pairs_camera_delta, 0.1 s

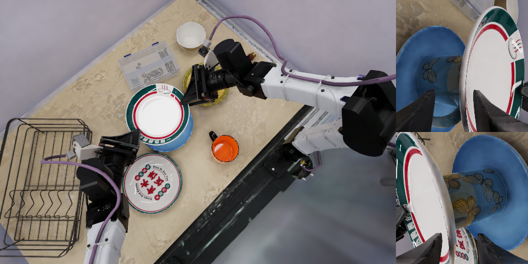R -33 -99 671, -84 12 52, 52 0 85, 37. L -195 11 649, -5 -78 63, 43 -58 -69, 38. Camera 767, -1 -24 -97

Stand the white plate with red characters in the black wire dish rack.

R: position x=+15 y=-2 z=-13 rotation rx=-0.4 ry=-0.1 rz=-0.3 grip=+1 | L: position x=+0 y=+10 z=-16 rotation rx=+0.7 ry=-0.3 rz=+0.0 grip=-1
